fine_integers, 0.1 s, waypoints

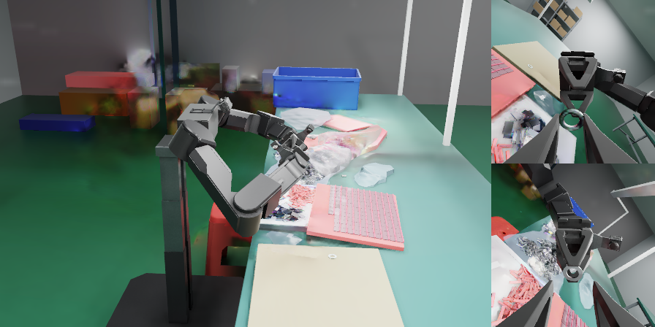R 467 -31 225, 0 100 0, 68 0 73, 41. L 473 18 220, 2 -100 -1, -72 -3 69, 25. Base. Camera 416 -1746 811, -7 94 -34, 100 7 0
46719,-3145,22536,-7051,-17870,-17782,4121,47251,1774,21997,14981,-6199,6450,2473,0,0,0

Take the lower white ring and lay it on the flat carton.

46642,-3148,22582,-6995,-17817,-17743,4238,46867,1544,22397,14830,-6235,6407,2052,0,0,0
